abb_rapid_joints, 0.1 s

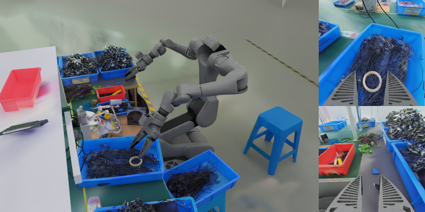R joints -124 -41 57 -142 86 -63 -20, 457 -424 67, 82 2 -57, -1 -100 -5, 49. L joints -63 76 156 -107 -128 28 39, 632 436 95, 64 13 -76, 21 -98 0, 81. Camera 886 1480 1111, -28 -77 -56, -94 34 0
T_ROB_R: MoveAbsJ [-124.3,-40.9,57.2,-141.5,85.8,-63.0,-19.8], vmax, fine, tool0;
T_ROB_R: g_MoveTo 48.8;
T_ROB_L: MoveAbsJ [-63.3,75.5,156.3,-106.8,-128.4,27.6,38.9], vmax, fine, tool0;
T_ROB_L: g_MoveTo 80.7;

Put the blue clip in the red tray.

T_ROB_R: MoveAbsJ [-122.4,-47.3,55.0,-136.8,88.7,-63.4,-22.7], vmax, fine, tool0;
T_ROB_R: g_MoveTo 49.2;
T_ROB_L: g_MoveTo 81.6;
